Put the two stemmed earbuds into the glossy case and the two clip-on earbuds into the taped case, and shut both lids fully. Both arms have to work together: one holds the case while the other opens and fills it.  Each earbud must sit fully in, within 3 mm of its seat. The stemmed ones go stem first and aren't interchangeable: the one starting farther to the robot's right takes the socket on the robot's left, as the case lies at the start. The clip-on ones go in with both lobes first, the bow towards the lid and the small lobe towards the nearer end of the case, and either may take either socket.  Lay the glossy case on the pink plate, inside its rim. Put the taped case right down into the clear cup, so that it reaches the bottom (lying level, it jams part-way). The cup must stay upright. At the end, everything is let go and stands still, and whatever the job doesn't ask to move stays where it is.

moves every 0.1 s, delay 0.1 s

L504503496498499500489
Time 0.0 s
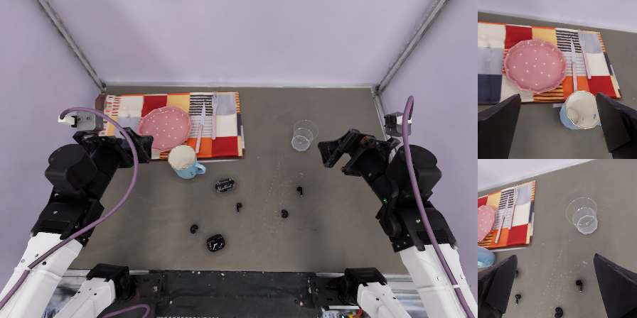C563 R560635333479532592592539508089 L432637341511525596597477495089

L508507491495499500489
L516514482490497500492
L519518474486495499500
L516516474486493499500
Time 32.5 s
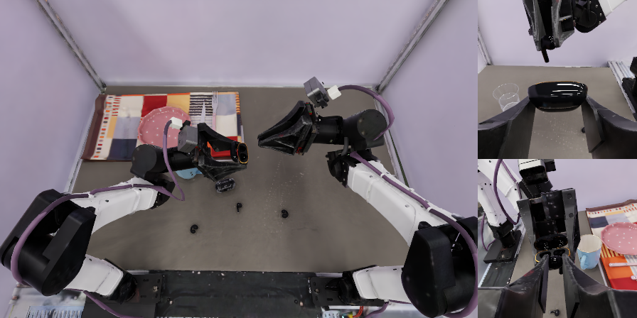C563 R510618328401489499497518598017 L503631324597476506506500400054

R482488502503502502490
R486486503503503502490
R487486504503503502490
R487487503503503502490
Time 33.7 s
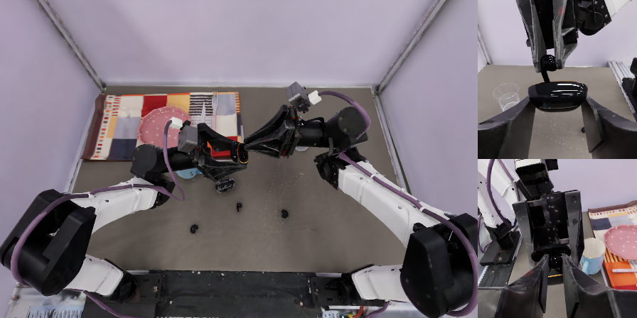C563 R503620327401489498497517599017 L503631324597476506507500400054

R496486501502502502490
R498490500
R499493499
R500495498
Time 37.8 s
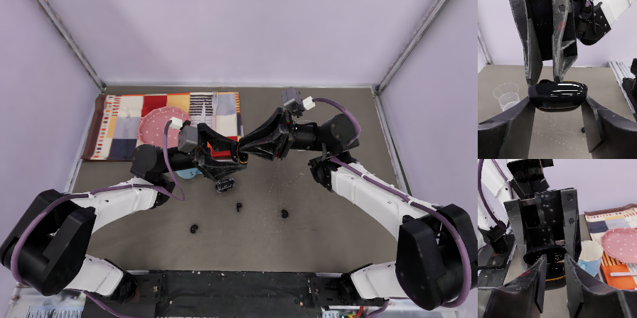C563 R500623328401486500498515599022 L503631325597476507507500400054

R500498499
R500498499
R500498499
R500498499
R501493499
R503489499
R515484501
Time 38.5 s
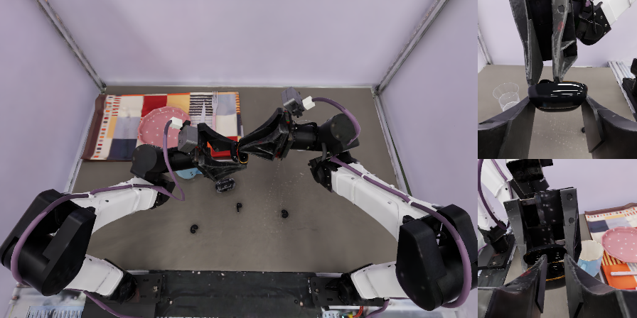C563 R500623328401487501498516599021 L503631325597476507507500400054

R528480503
R534489503497501499513 L495500502500499500490
R536497501494502499513 L490500506500497500490
R523511494489502499510 L478500514500493500490
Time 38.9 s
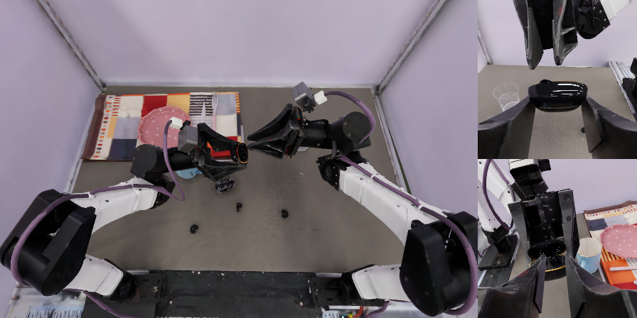C563 R507620329401487503501519598029 L503631325597476507507500400054

R513526488483503498500 L466500521500489500490
R506528490484503498500 L466501520500490500490
R504527494484504498500 L465501520500490500490
R503526498484506498500 L466502520499490500490
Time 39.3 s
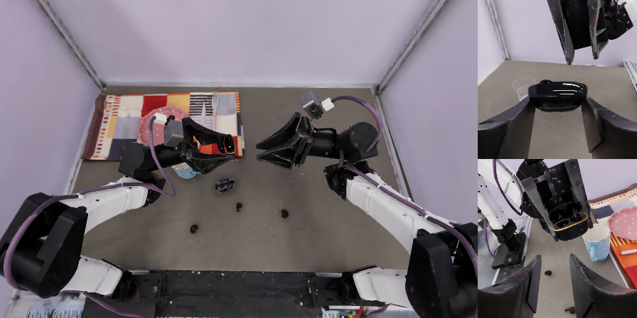C563 R511626325401489507503532595034 L494630331596476517518501402054

R503529498482507498500 L462503521499489500490
R502531497481508497500 L460502522499489500490
R501530497481507497500 L460502522499489500490
R500529496482507496500 L461502521499489500490
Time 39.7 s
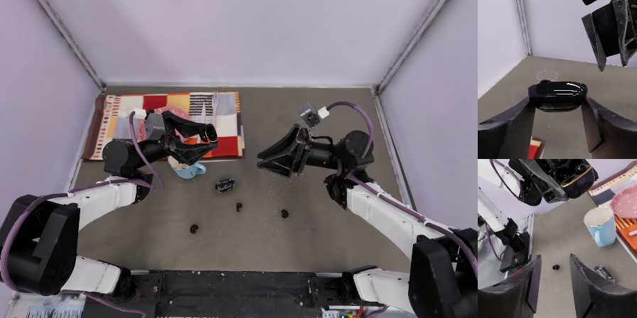C563 R511635323401493515510547587034 L482630339592475530531501405054

R499529496482507495500 L461503521499489500490
R499529496482507494500 L461503521499489500490
R499529495483507493500 L460504522498489500490
R499532495483507491500 L460504523498489500490
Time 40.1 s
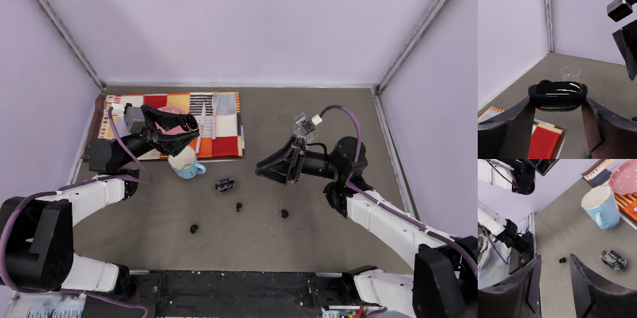C563 R511642322403501523518562577034 L470630347587475542544501410054

R499535495482507489500 L460504525498489500490
R499531496485506490500 L468504522498491500490
R499533495484506488500 L475504520498493500490
R499536494483507486500 L481504518498494500490
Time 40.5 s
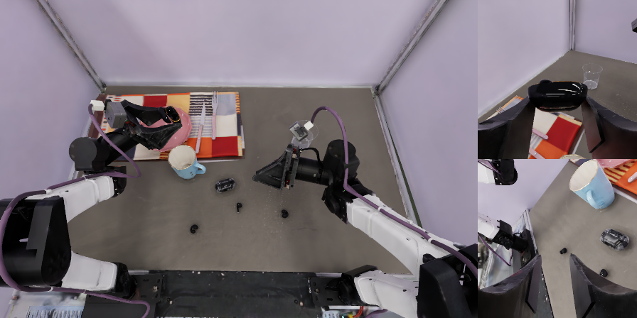C563 R510650320405514529529572563034 L458629353581475552554502416054

R498537493481507483500 L488505514498496500490
R497536494482507482500 L491506512497497500490
R497531497483507480500 L495507510497498500490
R495525501485506479500 L495507510497498500490
